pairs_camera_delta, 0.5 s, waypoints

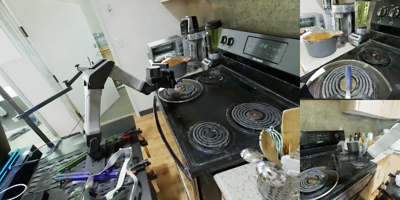R 135 -105 916, 60 -37 71, 79 14 -59, 51. Camera 544, -25 -81 -53

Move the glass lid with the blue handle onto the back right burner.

position x=+44 y=-14 z=+65 rotation rx=-0.2 ry=-0.3 rz=-0.1 grip=-1
